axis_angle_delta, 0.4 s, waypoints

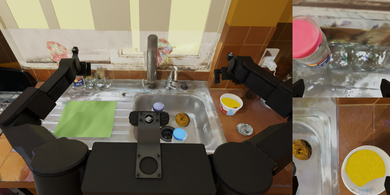R 532 -386 337, 38 -2 -92, -2 -100 1, 99. L 625 370 326, 69 4 -72, 7 -100 0, 87. Camera -185 6 907, 72 1 -69, 1 -100 1

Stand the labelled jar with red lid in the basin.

right position: 0.0 0.0 0.0; gripper: 10.0
left position: 2.2 6.5 1.3; rotation: 0.05 -0.17 0.98 5.3; gripper: 8.9
